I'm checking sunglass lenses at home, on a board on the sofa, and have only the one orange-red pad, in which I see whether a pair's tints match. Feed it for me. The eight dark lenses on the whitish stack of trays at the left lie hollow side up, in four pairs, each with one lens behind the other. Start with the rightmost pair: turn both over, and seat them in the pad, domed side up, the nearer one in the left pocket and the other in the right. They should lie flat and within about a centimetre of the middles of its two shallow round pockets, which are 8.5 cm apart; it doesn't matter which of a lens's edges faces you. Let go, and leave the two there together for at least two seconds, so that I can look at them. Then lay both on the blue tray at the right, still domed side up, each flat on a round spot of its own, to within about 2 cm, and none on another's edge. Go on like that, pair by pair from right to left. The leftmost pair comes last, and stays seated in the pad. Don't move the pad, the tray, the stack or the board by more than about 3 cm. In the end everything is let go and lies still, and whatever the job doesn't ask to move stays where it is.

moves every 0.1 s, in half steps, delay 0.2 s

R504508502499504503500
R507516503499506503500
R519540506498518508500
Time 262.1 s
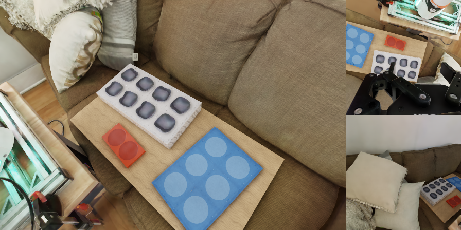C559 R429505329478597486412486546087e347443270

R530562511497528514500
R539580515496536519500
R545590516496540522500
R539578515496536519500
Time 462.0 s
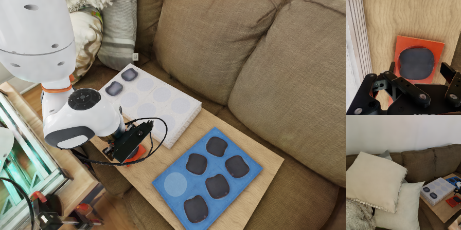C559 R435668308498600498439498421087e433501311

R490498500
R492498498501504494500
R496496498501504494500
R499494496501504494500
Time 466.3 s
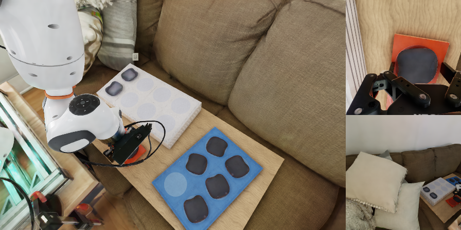C559 R434674308501600498438499421087e434508314

R500492500498502501475
R495494493497502502485
R494488492497500502460
R494482492498500501460
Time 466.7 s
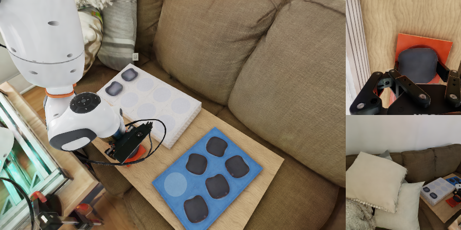C559 R435673310501600498438499421074e434507314

R496462491498502501460
R499442488
R516430477498512501490
R531424464499520503490
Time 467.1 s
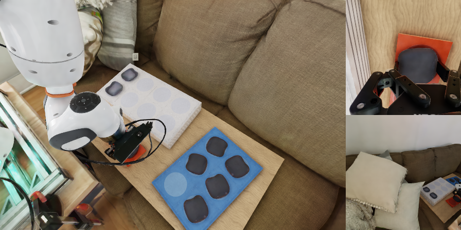C559 R435672310501600498438499422074e434505313

R552434448499530503490
R564448434499536503490
R561462437501534502490
R564474442503536501490
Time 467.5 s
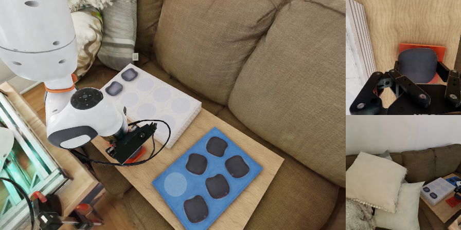C559 R443665303500600497427498431074e434498307

R569484448503538501490
R568488454503536501490
R574490452503538501490
R577490450503538501490
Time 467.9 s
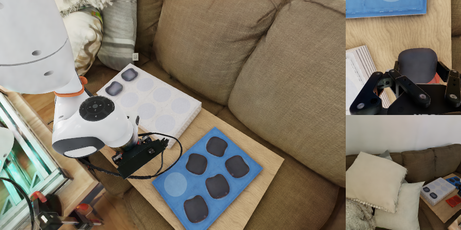C559 R451664296500600497417498444074e434496298

R569490453503536501490
R573490450503536501490
R573490448503538501490
R573492450503538501490
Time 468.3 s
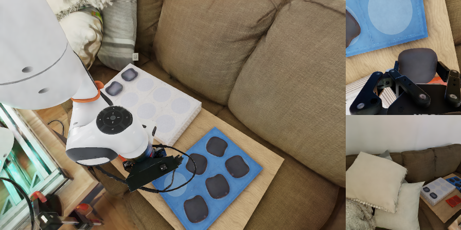C559 R464664288500600497407499462074e435496290

R573496448502538499490
R571500449502536499490
R565506453503534501490
R553518461503528501490
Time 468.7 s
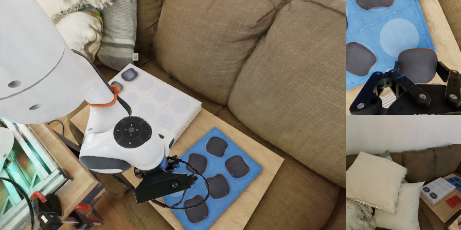C559 R473663281500600497402499478074e435496285

R542528469503522501490
R534534475502518499490
R522530483502512499490
R514530488503508501490
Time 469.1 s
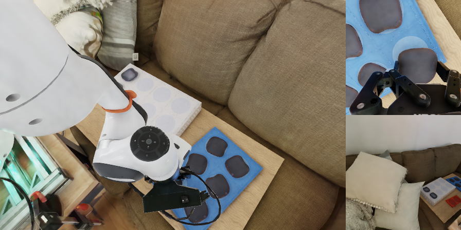C559 R481665276499600497400499491074e436499283

R508528490
R507526488
R507524488
R505518489
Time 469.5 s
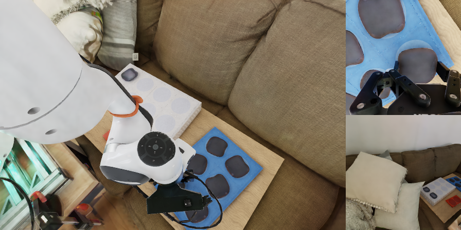C559 R482669276499600497400499493074e437503282

R503518491
R504518492
R503514493
R502512492
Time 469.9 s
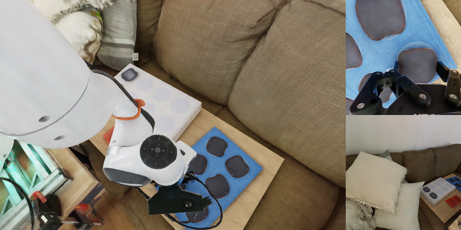C559 R482671276499600498400499493074e437505282

R502508492
R503504491
R503502491
R503502491
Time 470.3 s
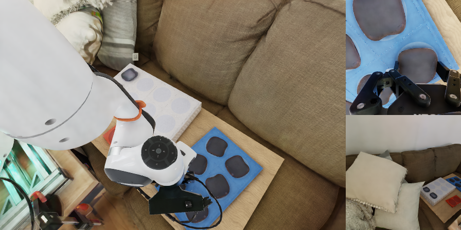C559 R482672276499600498400498493074e438506282

R502502492
R501502494
hold
hold
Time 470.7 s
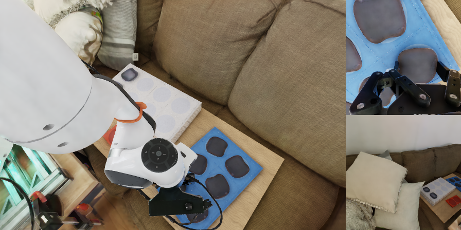C559 R482672275499600498400499495074e437506281

hold
hold
hold
hold
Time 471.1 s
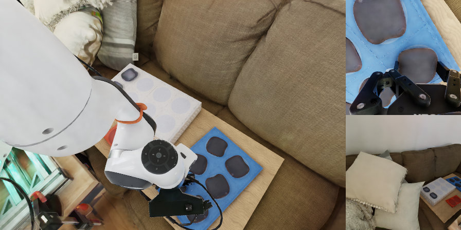C559 R482672275499600499400499494074e437506280

hold
R501498497499500498514
R502498496499500498514
R502490496499500498514
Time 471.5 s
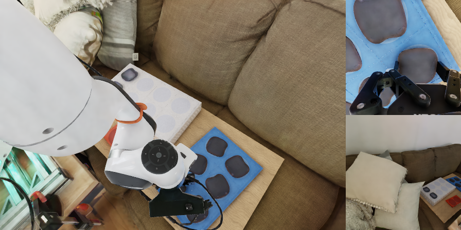C559 R482672275499600499400499494074e437506280

R502484496499500498509
R499474496498504501500
R499464496498506504500
R496444501496516508500
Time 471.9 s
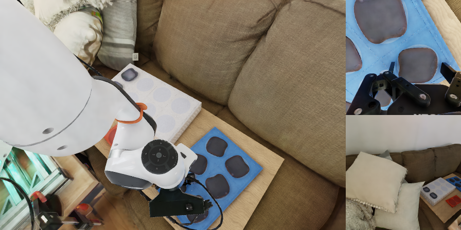C559 R483672275499600499400499494087e437506280

R492426506495524513500
R485418517491534518500
R476414526487540523500
R469420533484546526500
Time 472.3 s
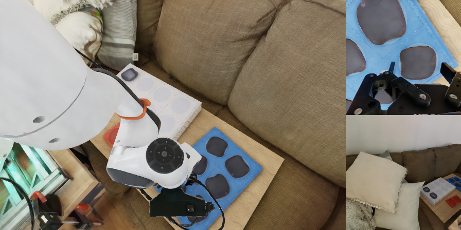C559 R483665276492600499400492506087e436501284

R464428539482548527500
R463436538482550527500
R464442536482550527500
R467448540482552527500
